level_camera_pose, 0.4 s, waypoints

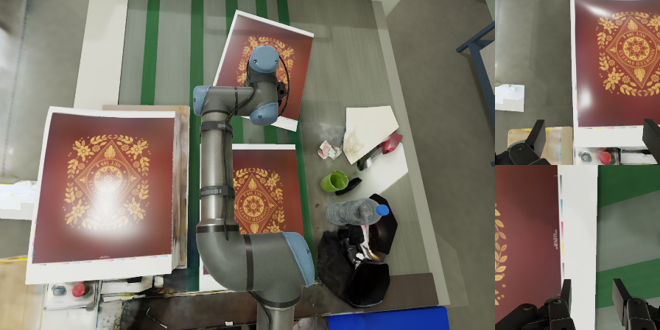R 126 832 452, 3 100 9, -22 9 -97, 39. L -463 482 -99, -4 86 51, 100 2 4, 88. Camera 923, 14 96 26, 99 -14 0
R532708363503600509478509403039 L384621225496586551600502504088

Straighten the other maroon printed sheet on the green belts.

R531715363502600505478505403039
